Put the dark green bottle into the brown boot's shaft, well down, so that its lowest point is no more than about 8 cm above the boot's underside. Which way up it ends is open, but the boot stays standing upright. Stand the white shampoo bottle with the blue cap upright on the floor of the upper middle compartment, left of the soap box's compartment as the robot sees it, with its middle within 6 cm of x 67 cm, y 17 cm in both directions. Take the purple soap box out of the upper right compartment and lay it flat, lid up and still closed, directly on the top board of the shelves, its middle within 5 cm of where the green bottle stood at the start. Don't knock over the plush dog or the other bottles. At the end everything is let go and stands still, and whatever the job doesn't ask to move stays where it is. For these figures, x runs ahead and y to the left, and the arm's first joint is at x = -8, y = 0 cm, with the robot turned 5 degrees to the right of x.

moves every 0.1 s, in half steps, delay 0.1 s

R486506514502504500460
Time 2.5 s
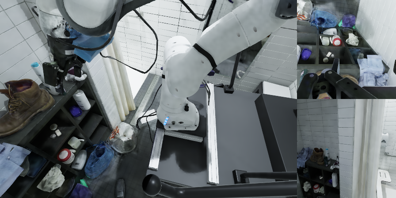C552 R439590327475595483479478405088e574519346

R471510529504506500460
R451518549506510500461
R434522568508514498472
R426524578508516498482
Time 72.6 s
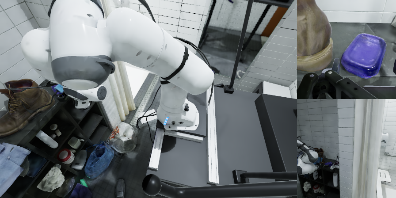C552 R374664391416537541543498590088e467542321

R561390470496516500500
R550424481496510500500
R538452491496506500500e549440529
R526472497e531462525
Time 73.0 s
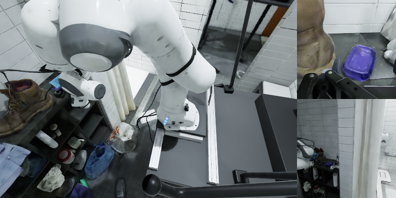C552 R380653387419537545548499588088e476531321

R518480502
R512482502
R510482502
R508482502
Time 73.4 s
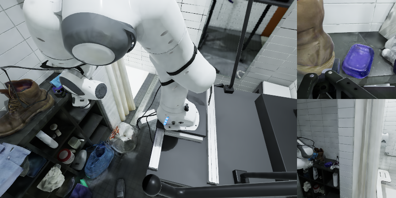C552 R381652387419538545548499588088e478529323

R506484502
R504490500
R502496498
hold
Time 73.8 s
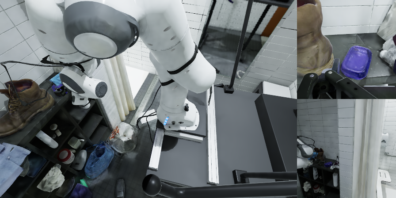C552 R382650388419537545549500587088e480527324

R498504498
R498504500
R498504500
R498504500
R498504500
R498504500
R498504500
R498504500
R498504500
R496502500
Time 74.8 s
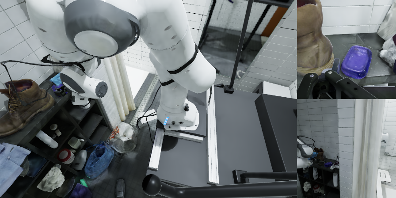C552 R383650387419538545549500587088e480526324

R496500500
R496500500
R496498500
R494498502
R496498502
hold
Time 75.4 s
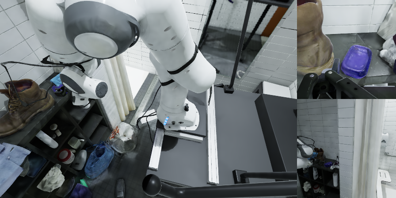C552 R382650387419538545548499587088e480527324

hold
hold
hold
hold
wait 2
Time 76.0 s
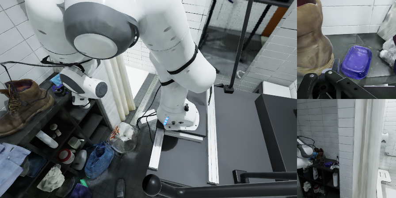C552 R382650387419537545549499587088e480527324

hold
hold
hold
hold
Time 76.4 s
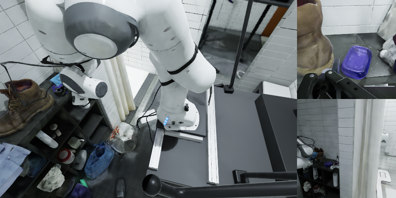C552 R382650387419537545549500587088e480527324

done
